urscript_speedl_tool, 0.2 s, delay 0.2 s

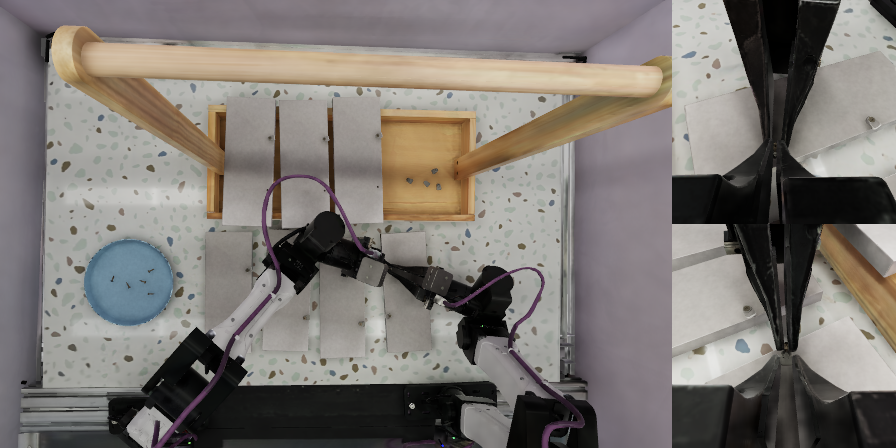R 171 865 -90, -90 23 37, 39 2 92, 9. L 151 851 -82, 93 20 -30, -30 -4 -95, 5. Camera 900, 5 100 1, 100 -5 0

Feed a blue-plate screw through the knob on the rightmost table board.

speedl(in_tool([0.000, 0.000, 0.000, 0.00, 0.00, 0.00]), a=5) # right
rq_move(243) # right
speedl(in_tool([-0.025, 0.002, 0.000, -0.01, 0.01, 0.01]), a=5) # left
rq_move(255) # left
